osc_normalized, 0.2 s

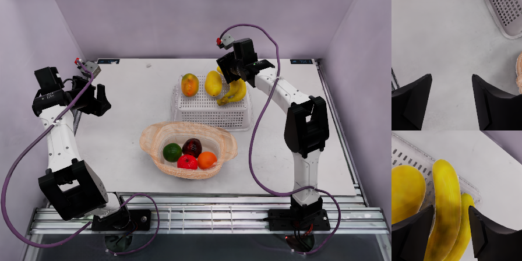R 539 -94 173, 75 28 -59, 49 -84 23, 49. L 341 369 239, 73 -34 -59, -42 -91 1, 59. Camera -204 30 933, 52 2 -85, 0 -100 -2

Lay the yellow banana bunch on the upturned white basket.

[-0.100, -0.022, 0.169, 0.004, -0.008, -0.001, -0.19, 0.000, 0.000, 0.000, 0.000, 0.000, 0.000, -0.41]
